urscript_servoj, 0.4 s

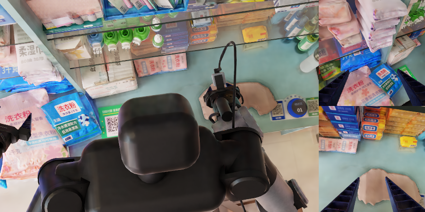R joints 26 -31 15 -135 0 57 -69, 271 -277 211, 64 -3 -77, 8 -99 11, 56. L joints 51 43 43 -125 110 48 145, 253 406 396, 76 -33 -56, -39 -92 2, 103. Camera -5 -16 1628, 16 -3 -99, -15 -99 0
servoj([0.4540, -0.5388, 0.2537, -2.3519, -0.0007, 0.9964, -1.2000]) # right
rq_move(116) # right
servoj([0.8951, 0.7541, 0.7526, -2.1855, 1.9136, 0.8309, 2.5286]) # left
rq_move(0) # left

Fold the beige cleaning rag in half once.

servoj([0.3511, -0.4222, 0.3393, -2.2151, 0.0994, 1.1524, -1.2001]) # right
rq_move(144) # right
